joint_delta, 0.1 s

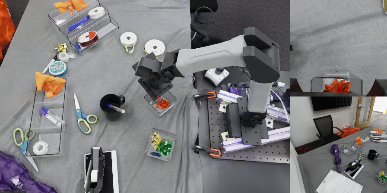R joints -10 109 74 -39 13 35, 364 -75 80, 22 -26 -94, -72 -69 3, 46. Camera 393 339 886, 3 -45 -89, -100 -7 1

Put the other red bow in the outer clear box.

R499509472546498494498
